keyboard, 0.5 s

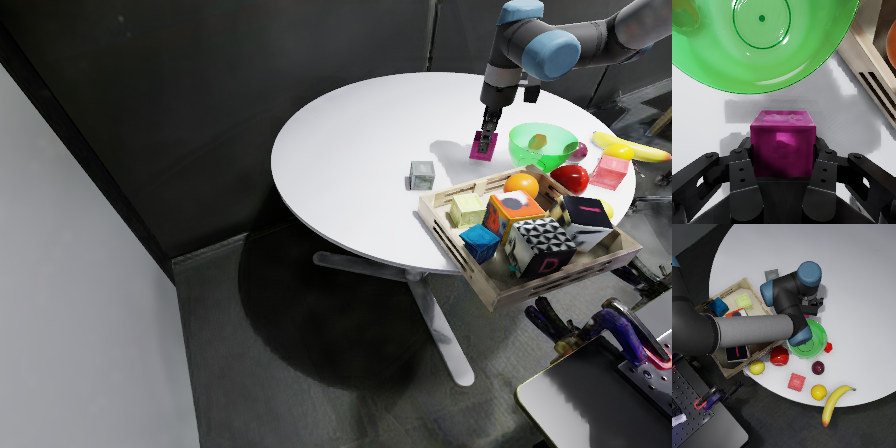R 347 480 740, 0 100 -1, -40 -1 -91, 47. Camera 548, -6 71 70, 100 8 0

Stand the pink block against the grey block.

> r5 x39
